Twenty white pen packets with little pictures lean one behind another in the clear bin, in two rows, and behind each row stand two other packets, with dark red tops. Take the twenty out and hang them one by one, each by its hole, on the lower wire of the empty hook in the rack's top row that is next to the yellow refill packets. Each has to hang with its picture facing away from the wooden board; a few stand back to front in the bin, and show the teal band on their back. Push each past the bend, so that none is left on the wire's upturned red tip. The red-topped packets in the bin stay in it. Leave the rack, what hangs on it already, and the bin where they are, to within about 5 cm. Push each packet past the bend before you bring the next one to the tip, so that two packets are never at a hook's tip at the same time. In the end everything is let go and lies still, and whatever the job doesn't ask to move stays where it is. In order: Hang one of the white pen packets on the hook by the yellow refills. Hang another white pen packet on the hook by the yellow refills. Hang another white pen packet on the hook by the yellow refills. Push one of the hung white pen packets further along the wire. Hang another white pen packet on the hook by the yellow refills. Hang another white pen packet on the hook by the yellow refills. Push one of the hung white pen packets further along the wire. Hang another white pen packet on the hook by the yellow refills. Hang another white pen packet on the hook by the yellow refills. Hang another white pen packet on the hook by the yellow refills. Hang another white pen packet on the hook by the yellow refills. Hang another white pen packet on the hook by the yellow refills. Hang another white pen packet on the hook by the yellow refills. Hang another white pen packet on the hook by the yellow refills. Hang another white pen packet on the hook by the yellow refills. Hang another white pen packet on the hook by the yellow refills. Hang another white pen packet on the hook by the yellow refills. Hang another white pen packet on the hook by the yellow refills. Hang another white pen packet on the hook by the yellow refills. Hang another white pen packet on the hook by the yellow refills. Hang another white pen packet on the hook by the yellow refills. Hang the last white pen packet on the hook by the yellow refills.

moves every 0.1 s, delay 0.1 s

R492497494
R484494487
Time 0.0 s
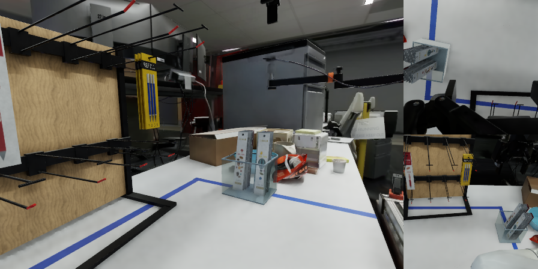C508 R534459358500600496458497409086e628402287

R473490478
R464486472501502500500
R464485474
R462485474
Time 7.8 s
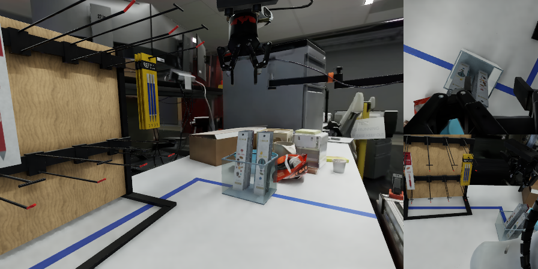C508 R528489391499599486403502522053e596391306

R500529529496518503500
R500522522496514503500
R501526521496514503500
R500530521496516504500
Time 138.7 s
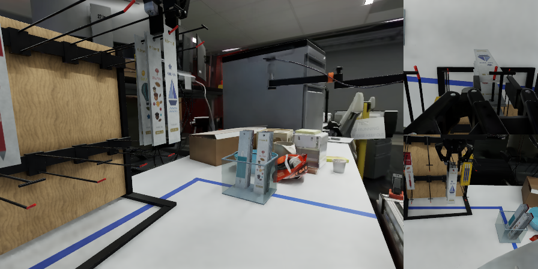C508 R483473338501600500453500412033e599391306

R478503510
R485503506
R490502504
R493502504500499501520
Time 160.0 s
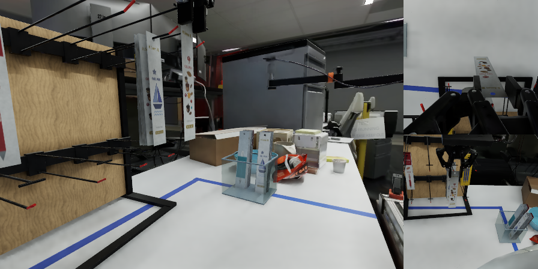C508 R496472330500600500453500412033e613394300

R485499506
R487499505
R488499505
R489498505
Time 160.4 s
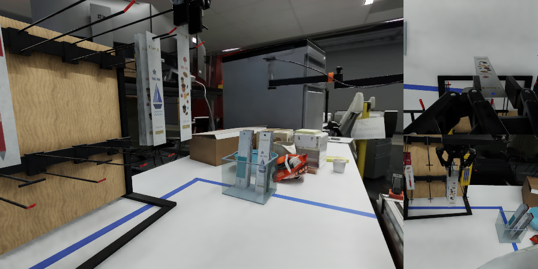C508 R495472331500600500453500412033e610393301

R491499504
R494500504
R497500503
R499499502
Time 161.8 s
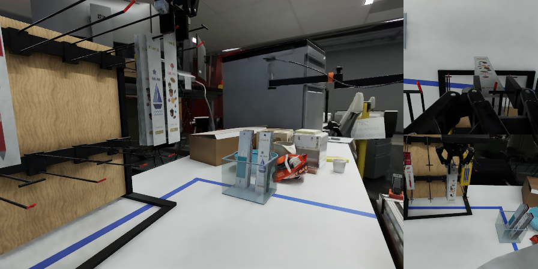C508 R487473336500600501454501411033e603392304

R477502509
R486502505
R493502501
R498501499
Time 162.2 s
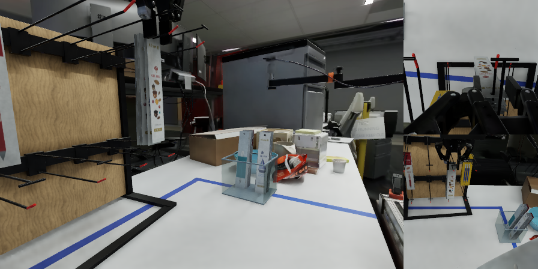C508 R482474338500600501453500411033e598391306

R500501499499500500520
R500501499499500500520
R500501498499500500520
R500502498499500500514
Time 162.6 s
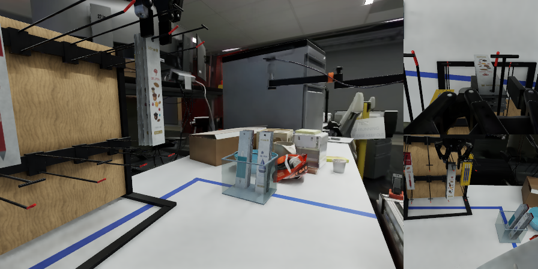C508 R481473338499600501454500411047e597391306

R501503498499500499505
R501503498
R510502493
R520501488
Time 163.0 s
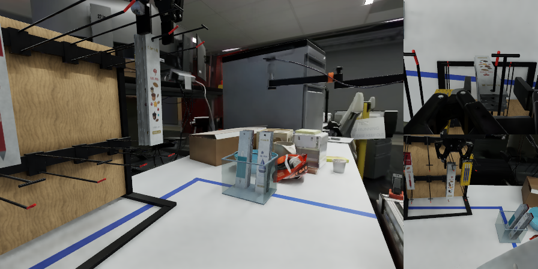C508 R481474339500600501454500411053e598391306

R533500481
R546498474
R549497473
R554497474500497501500
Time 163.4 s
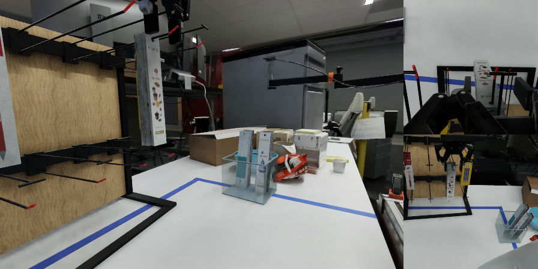C508 R488474335501600500454501411053e603392304

R557499476500494502500
R561502477500491502500
R549503481499493502500
R550506487499490502500
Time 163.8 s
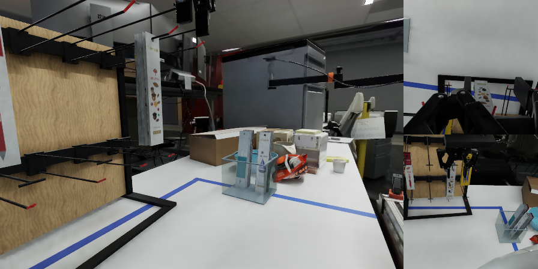C508 R500473330500600502460502408053e616395299

R551508493499488502500
R556511498499485502500
R546509498499488502500
R546511505500487502500
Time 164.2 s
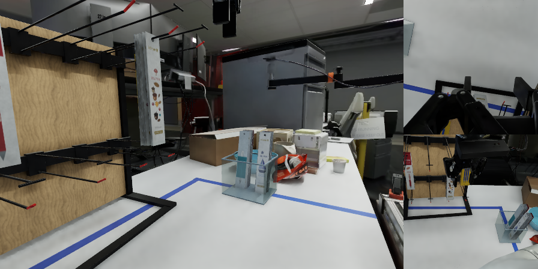C508 R512475330498600501472500404053e628400297

R546513511500486502500
R549516517501484502500
R540513512500487502500
R537514515500487503500
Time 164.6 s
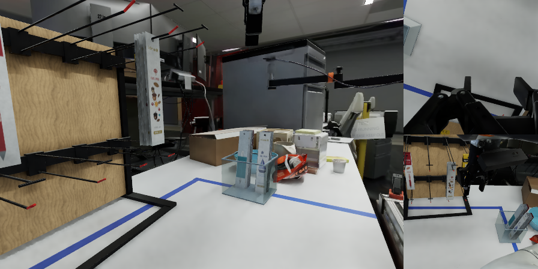C508 R521477335496600501483500401053e637405296

R536516520500485503500
R537518526500483503500
R529515520500487502500
R524516523500487503500
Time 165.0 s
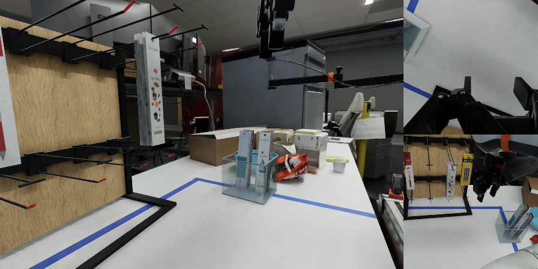C508 R531481343494600499499499400053e645410296

R521517528501486503500
R520519536501484503500
R514516528501488503500
R508516530500487503500
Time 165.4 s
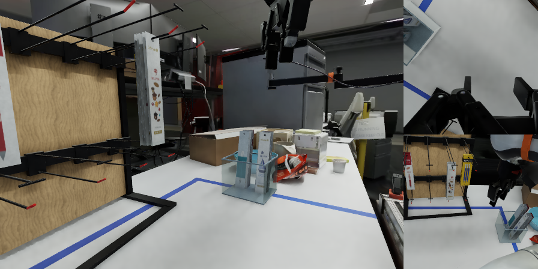C508 R537485352493600498512499401053e648413297

R504517534500486504500
R502519541500484503500
R501516533500488502500
R497515535500487502500
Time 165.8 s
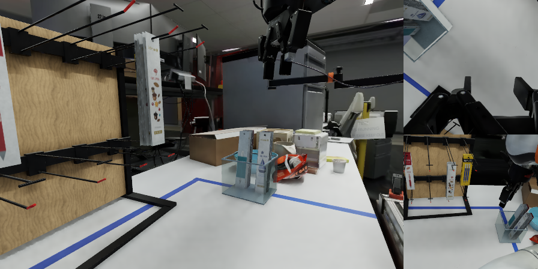C508 R539489362490599496525499403053e647412300

R493513539500486502500
R490514545500484502500
R490511535500487501500
R488511537500487500500
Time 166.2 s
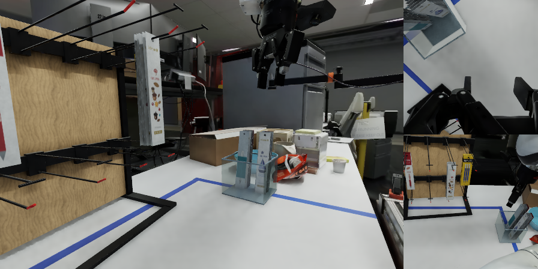C508 R538492372487599495538500408053e643408306

R486512539500485500500
R485513545500483501500
R488511537500487500500
R488512538500487500500
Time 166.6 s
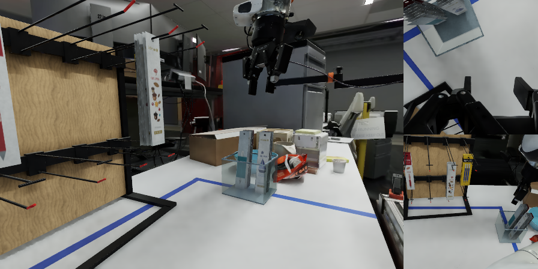C508 R536495383487599492551500414053e636404314

R486513540500486500500
R485515545500484501500
R487513535499488501500
R487518533499487501500
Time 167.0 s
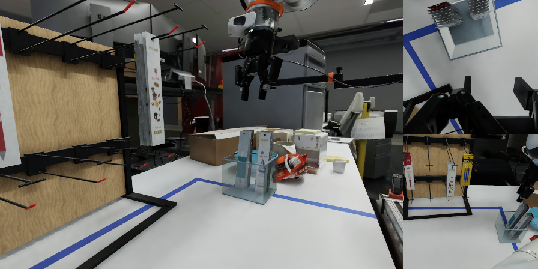C508 R534499394487599490562500422053e628401323

R487523532498486501500
R487527533498485501500
R489523528499488501500
R491522522499490501500
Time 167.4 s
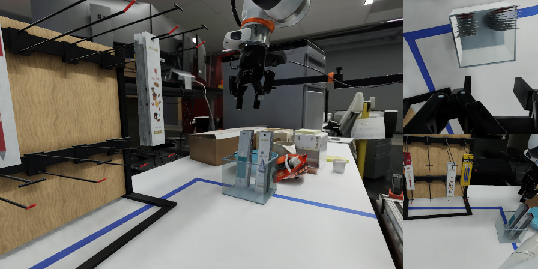C508 R532506403488598487572500431053e620399330

R492521515500492501500
R493521511499494501500e474497511
R494520508499495501500e477498510
R494517507499496501500
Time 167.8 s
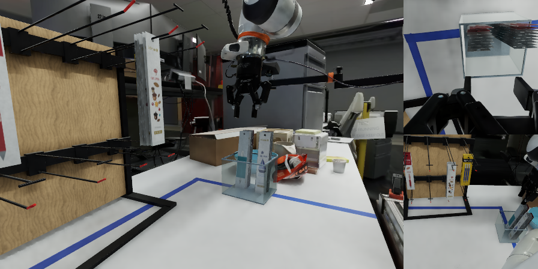C508 R532512407489598486577500436053e613398334

R494514506500497501500
R494511505500497501500
R494510504
R494510503499498502500
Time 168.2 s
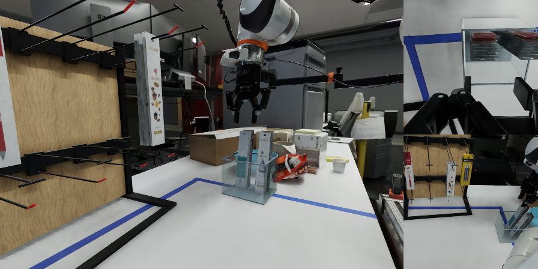C508 R532515408490598486579499439053e609397336

R493510503499498502500
R493508502
R493505500
R493503499
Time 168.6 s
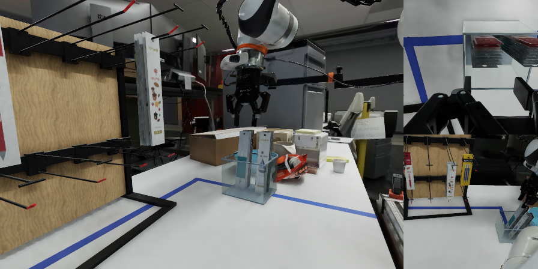C508 R533518409490598485580499440053e608398337

R493502499
R493501499
R493501499
R494501499
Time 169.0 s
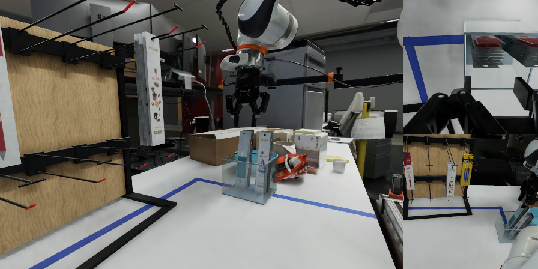C508 R532518409489598485580500440053e607398337

R496501500
R498501500
hold
hold
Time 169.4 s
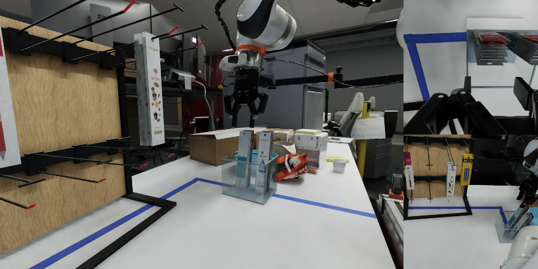C508 R531518409489598485580500440053e607398338

hold
R500505500
R500509501
R500512501
R500510500
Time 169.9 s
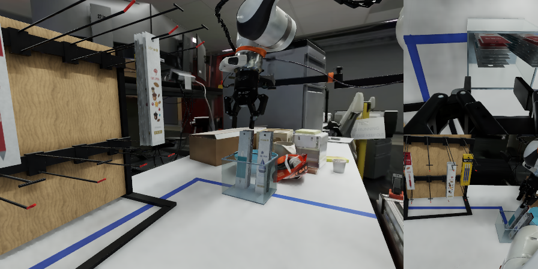C508 R531520410488598485580500440053e607398339

R501509500
R501509501
R502510501
R503510502
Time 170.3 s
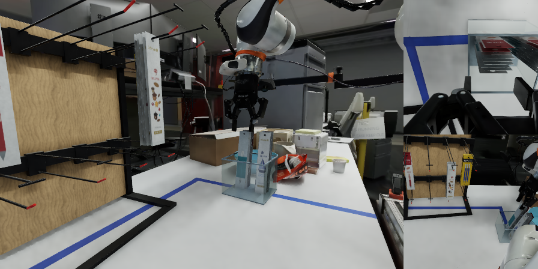C508 R531522410488598484580500440053e606399340

R503508501
R502506501
R501504500
R500503500
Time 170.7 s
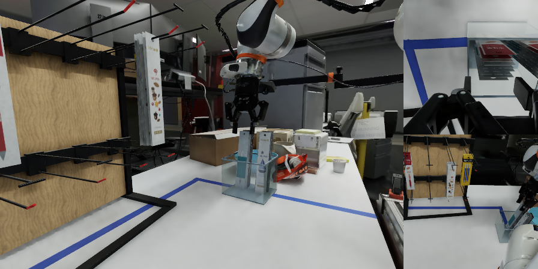C508 R532524411488598484580500440053e605399341

R500502499
hold
hold
hold
hold
